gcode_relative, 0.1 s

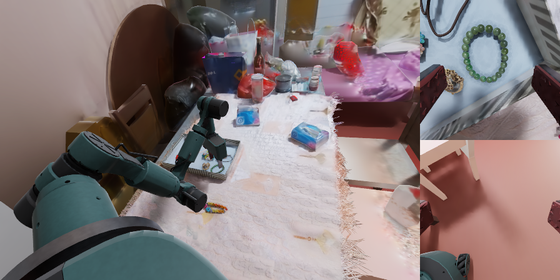R 354 -412 39, 64 1 -77, -1 -100 -3, 86. L 522 565 64, 0 0 -100, -13 -99 0, 62. Base. Head 52 42. Camera 189 40 668, 42 67 -62, 76 -62 -16

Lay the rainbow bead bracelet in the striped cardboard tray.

T2 G91 G1 X-11.8 Y-9.2 Z17.5 A0.1 B0.2 C-3.9 S54.1
